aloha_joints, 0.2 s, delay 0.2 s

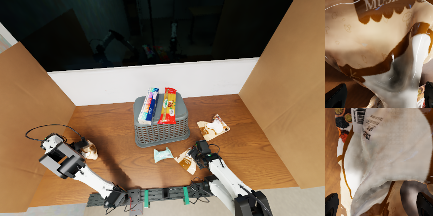R joints 9 55 18 -31 -6 64, 187 -209 34, 35 15 -92, -75 -55 -37, 75. L joints 50 128 100 -64 5 103, 273 567 51, 6 -7 -100, -79 -62 0, 71. Camera -63 2 894, 63 -3 -77, -9 -100 -3
[0.868, 2.238, 1.745, -1.112, 0.091, 1.798, 0.72, 0.150, 0.966, 0.310, -0.536, -0.098, 1.117, 0.76]

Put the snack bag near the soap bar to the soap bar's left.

[0.868, 2.233, 1.711, -1.096, 0.090, 1.798, 0.61, 0.150, 0.967, 0.310, -0.533, -0.098, 1.117, 0.76]
